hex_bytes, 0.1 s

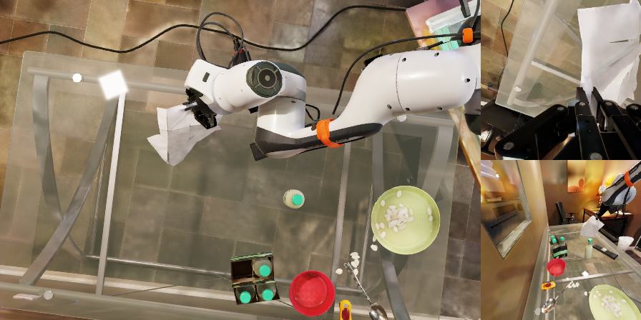R -129 1297 196, -49 87 -1, 30 16 -94, 9. Camera 1508, -1 100 5, 100 1 0

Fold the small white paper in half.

800800800800800800FEE
